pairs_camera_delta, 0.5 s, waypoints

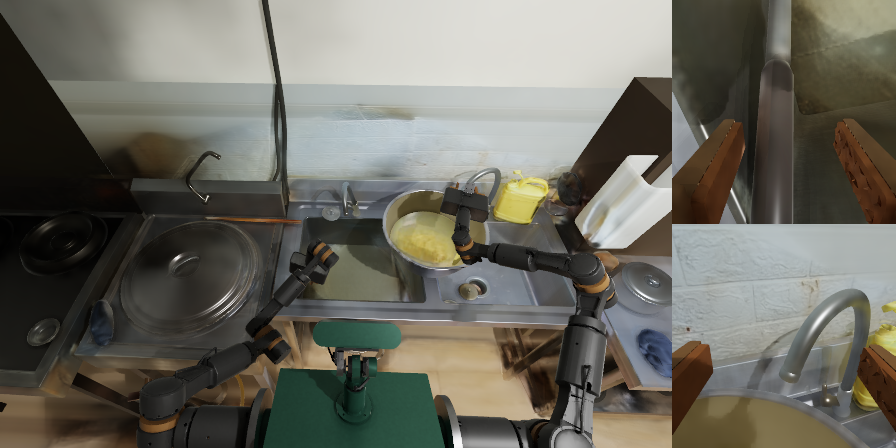R 457 -127 1174, 34 -60 73, 94 27 -22, 55. L -115 219 1306, -16 54 82, 94 35 -4, 36. Camera 1381, -1 -64 -77

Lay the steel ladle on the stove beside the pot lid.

R: grip=-1 | L: position x=-9 y=+28 z=+44 rotation rx=+0.0 ry=+0.0 rz=+0.1
